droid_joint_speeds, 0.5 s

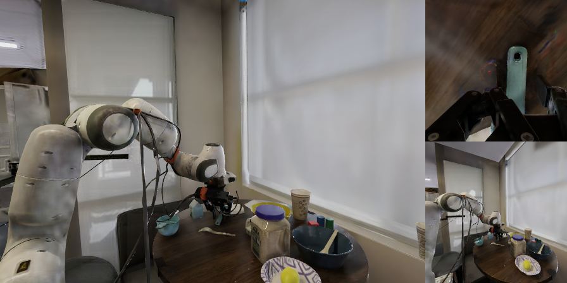R joints 8 12 14 -116 1 138 -19, 584 254 22, 14 15 -98, -66 75 2, 41. Camera 165 -555 427, 44 90 -7, 90 -44 -2

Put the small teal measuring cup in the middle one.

[-0.01, 0.00, 0.01, 0.00, 0.00, 0.01, -0.01, 0.53]
